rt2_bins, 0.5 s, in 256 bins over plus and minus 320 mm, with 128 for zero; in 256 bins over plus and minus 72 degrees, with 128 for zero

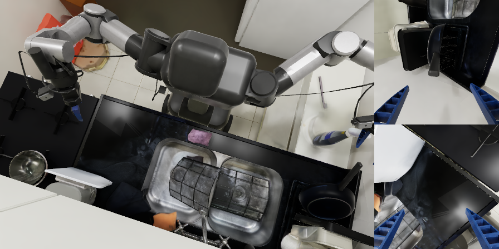R 260 -461 246, 47 5 -88, -71 -57 -42, 101. L 94 668 306, 77 6 -63, -63 -9 -78, 101. Camera 316 23 1099, -15 -5 -99, -30 95 0

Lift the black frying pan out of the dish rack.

0 128 128 128 128 128 128 1 131 128 128 134 131 122 0
